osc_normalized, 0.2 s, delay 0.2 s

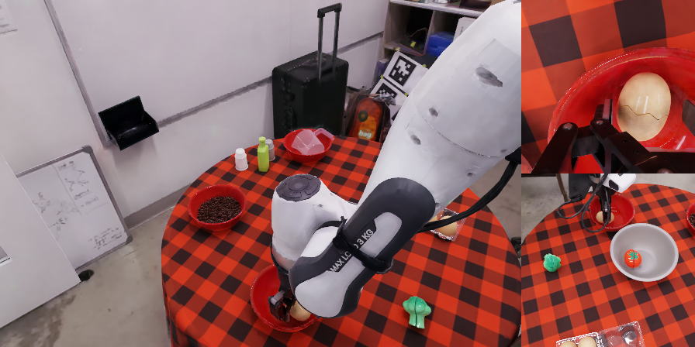R 564 188 29, 0 -1 -100, -1 100 -1, 63. Camera 292 494 718, 59 -51 -62, -68 -73 -5

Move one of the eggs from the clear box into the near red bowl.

[0.000, 0.000, -0.003, 0.000, 0.000, 0.000, -0.52]
